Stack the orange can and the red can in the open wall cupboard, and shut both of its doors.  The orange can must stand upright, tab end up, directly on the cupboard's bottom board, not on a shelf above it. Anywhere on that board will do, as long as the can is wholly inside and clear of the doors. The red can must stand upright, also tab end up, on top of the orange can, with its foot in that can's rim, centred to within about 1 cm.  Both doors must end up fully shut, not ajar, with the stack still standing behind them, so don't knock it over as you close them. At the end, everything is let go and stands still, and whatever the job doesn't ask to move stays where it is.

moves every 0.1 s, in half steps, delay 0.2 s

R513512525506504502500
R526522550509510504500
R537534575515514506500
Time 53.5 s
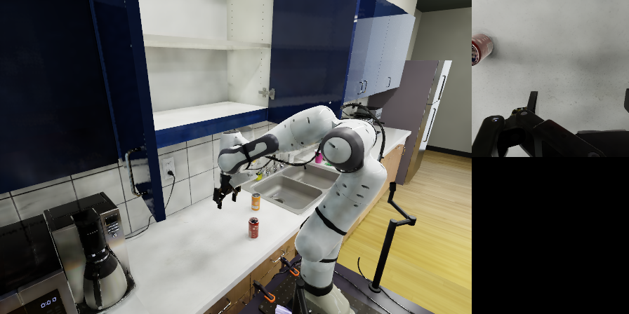C521 R490655486494600500432496427088e582553412

R536532568513512506500
R537534570515512506500
R536534572515512506500
R541538581518514508500
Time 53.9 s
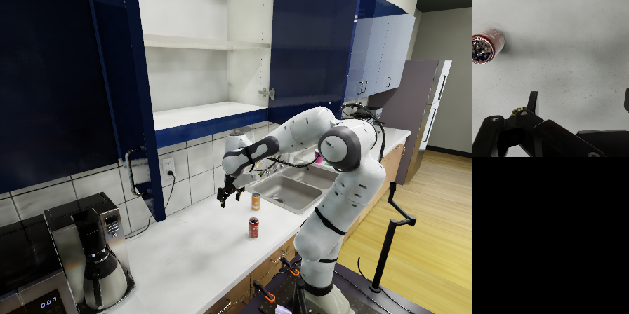C521 R495659494492600505428497431088e581552413

R534532567515510506500
R536534568515512506500
R536534572517512507500
R541536581519514506500
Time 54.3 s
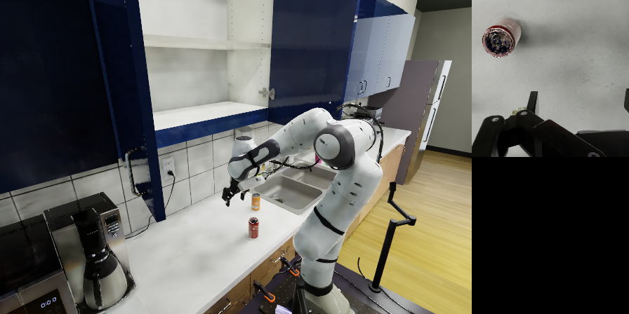C521 R500663504489599512424499435088e579552414

R537530566515512504500
R536532568515512504500
R536534572515514506500
R541536583517516507500
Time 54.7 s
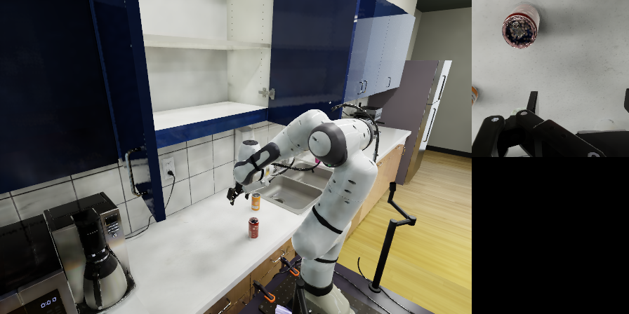C521 R505668514486597519420501440088e577552418

R534532567515514506500
R535534570515514506500
R535534571517514507500
R540536580518516508500
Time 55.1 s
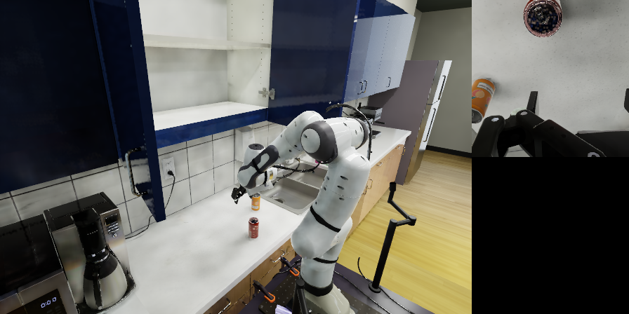C521 R510672524485595526416502445088e574552423

R533532564515514506500
R534534567513514506500
R535534571515514506500
R538534584517516507500
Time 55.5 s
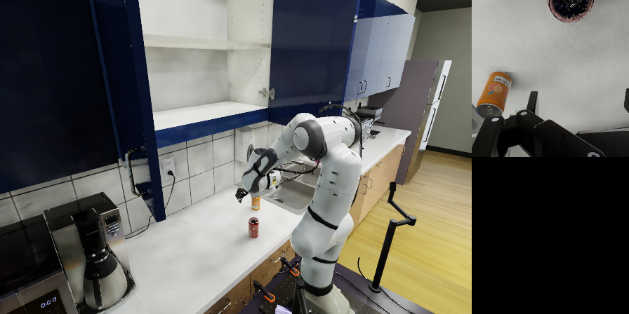C521 R515677534483593534413502451088e570553429

R530528572515514506500
R530530578515514506500
R530532583516516509500
R534534593516518509500
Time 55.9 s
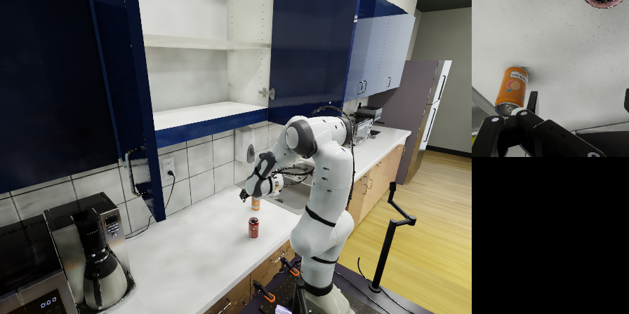C521 R521681543483590541410503456088e567555437

R530530578513512506500
R531532581515512506500
R529532584517512507500
R531532590517512507500
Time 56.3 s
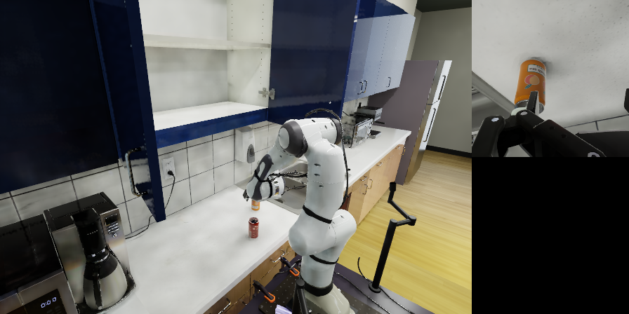C521 R525685551484587547407502464088e564557444

R528530577515510506500
R524528571513510506500
R518522564513508506500
R514518558511508505500
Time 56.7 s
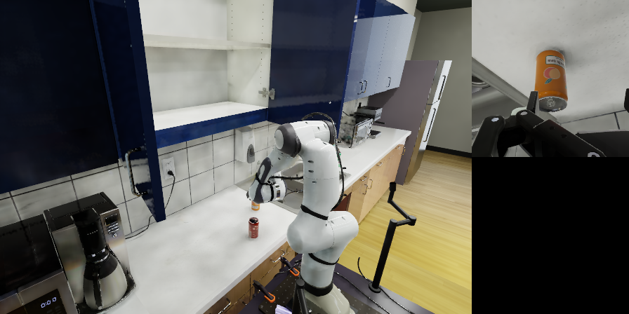C521 R531690562484583554405502470088e562562455

R512514553510508507500
R509510545508508506500
R508508538508508506500
R505506535508506506500
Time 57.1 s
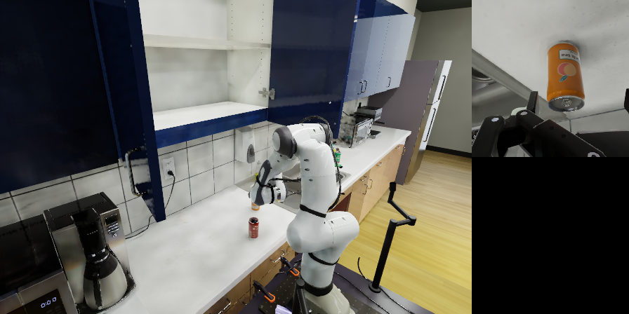C521 R534693569485580558404502472088e561566462

R506504531507506505500
R506504531507506505500
R507504529507506505500
R504502526507506505500
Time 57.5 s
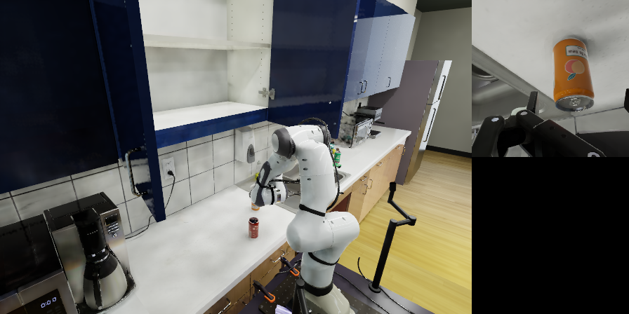C521 R535695572485579560403502474088e561569465

R502500520504506506500
R500498515504504506500
R498496514505504504500
R499496513503504503500
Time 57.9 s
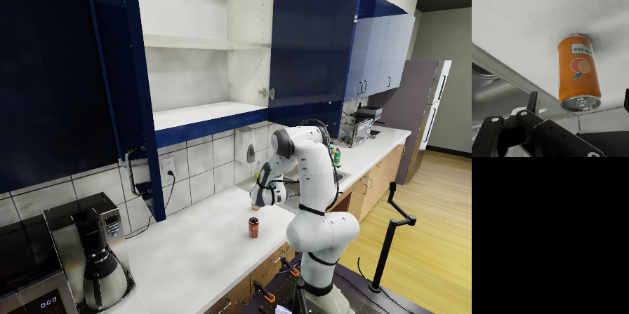C521 R536696574486578561403501475088e561570467

R498496510
R498496510
R499498506
hold
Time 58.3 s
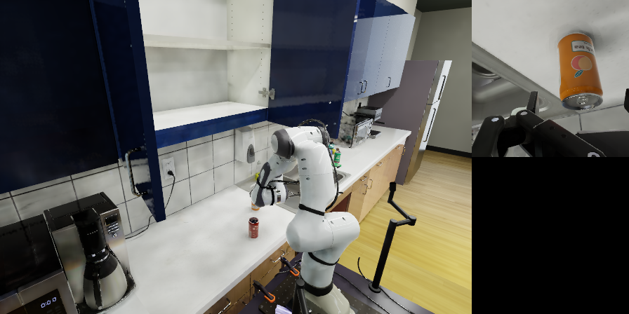C521 R536695575486577562403501476088e561570467

hold
hold
hold
hold
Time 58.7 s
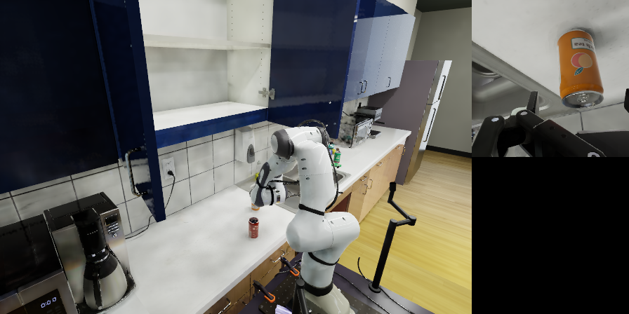C521 R536695576486577562403500477088e561571468

hold
R491504492
R480508485
R478524501
R476540520
R481558544
R483568565
R485566565
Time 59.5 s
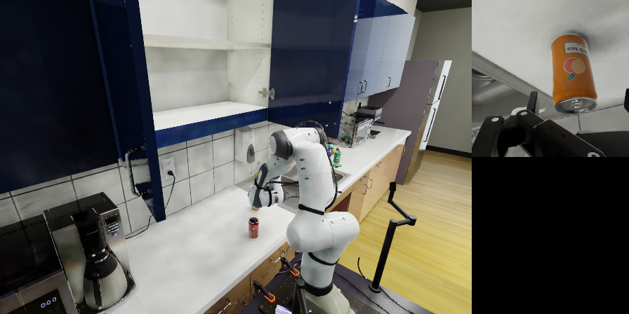C521 R533698576485577562403499478088e559573469

R487558562
R491542546
R494526534
R497512523
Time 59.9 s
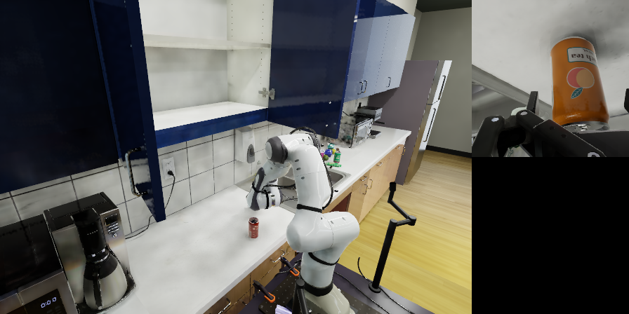C521 R531707583485578561403500477088e557580477

R498502514
R499498508502498501460
R500498504502498501460
R499498502500498500460
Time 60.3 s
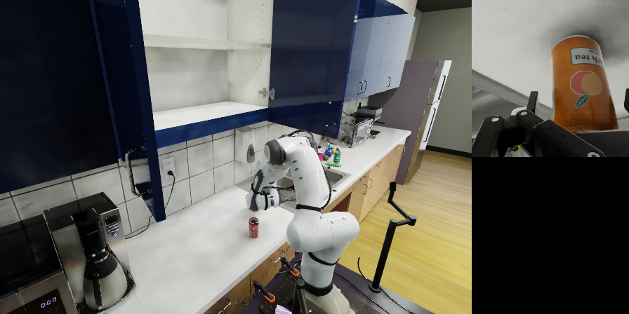C521 R531710586485577562403500477086e556584480

R500500500501498498460
R498500499501498498460
R498500499501498498460
R498500499501498498460
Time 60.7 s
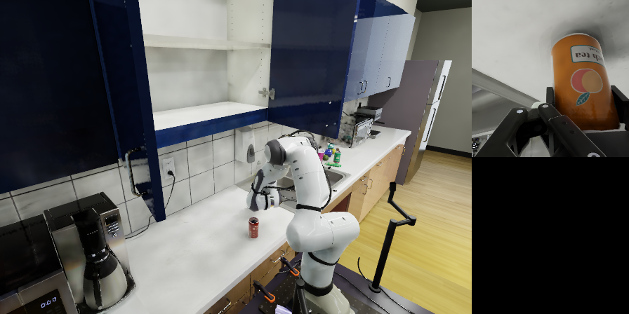C521 R531709587485577562403499478058e557584480

R498500499501498498460
hold
hold
hold
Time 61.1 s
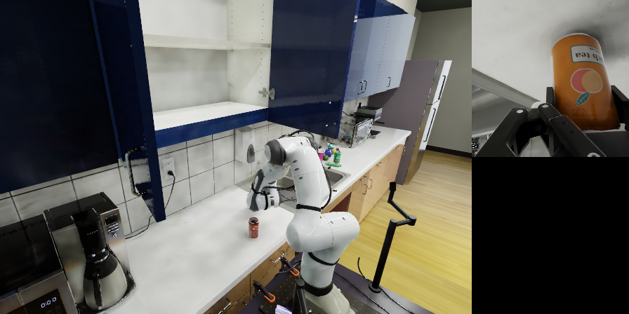C521 R531709587485577562403499477058e557584480

hold
R506466496
R509432493
R525392478
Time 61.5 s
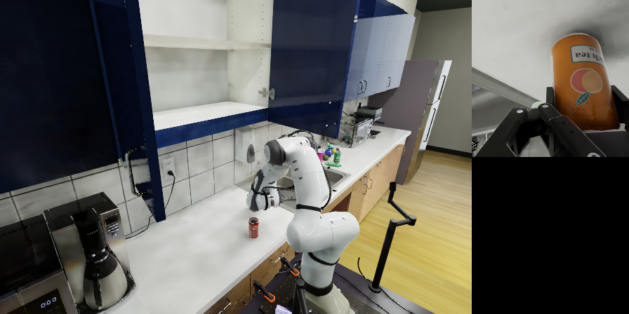C521 R531709587485577562403500477058e556584480

R542356459
R540380452
R534414451494502499490
R522452455491502501490
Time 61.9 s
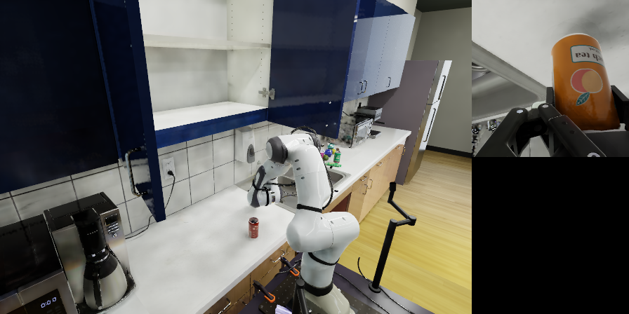C521 R532699588485575565403501476058e558579476

R511478464493500501490
R507488473493500501490
R507488479
R507484483
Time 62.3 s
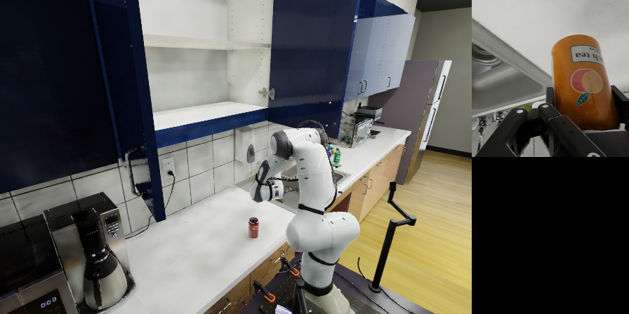C521 R535692585485576564403501476058e561572470

R503484488
R501488492
R500494496
hold
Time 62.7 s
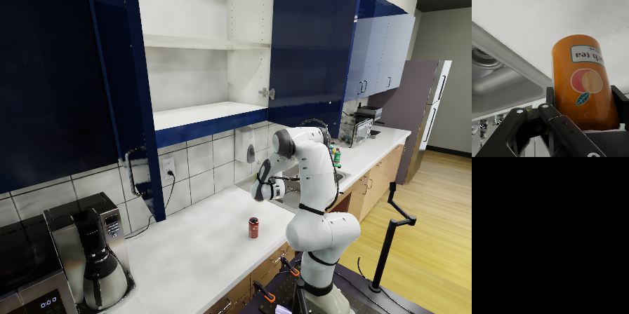C521 R536691583485577562403500477058e563571468

R498504504
R498506504
R499504506
R499504506
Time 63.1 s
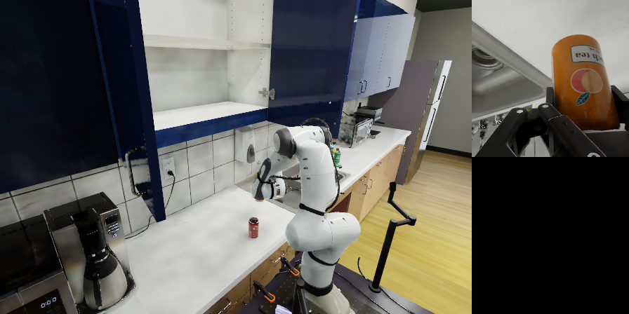C521 R536690581485577562403500477058e563570467

R499504506
R499504506
R499504506
R499504506
R499504506
R499502506
R499500506
R499498508
R498498506
hold
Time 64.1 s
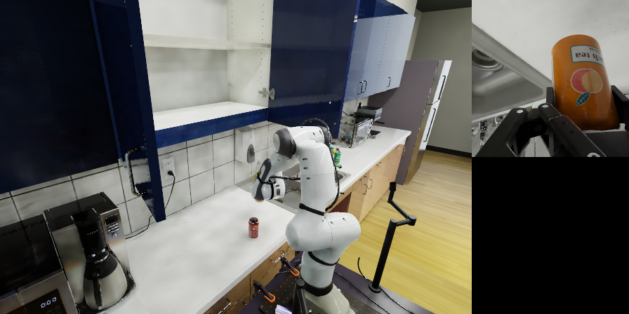C521 R536691582485577562403500477058e563570467

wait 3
R492458477
R484416456501496498490
R476376435
R477352412498494499490
